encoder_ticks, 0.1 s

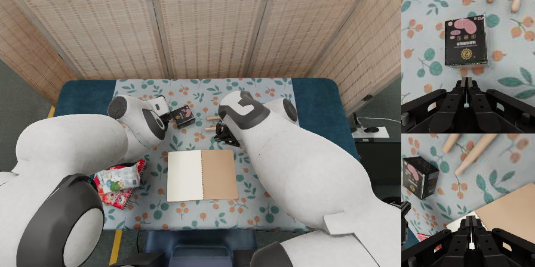R joints 47 15 -38 -135 69 138 -56, 509 -96 118, 12 53 -84, -55 -67 -50, 1. L joints -6 26 -8 -125 -47 171 58, 616 123 82, 34 -25 -91, -90 -37 -24, 1. Camera 194 -26 878, 41 0 -91, -3 -100 -1
2585,2219,1615,510,2836,3618,1411,1,1979,2341,1958,624,1515,3996,2706,1

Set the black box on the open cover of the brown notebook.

2550,2420,1647,750,2813,3539,1670,0,1988,2336,1947,632,1493,3998,2704,0
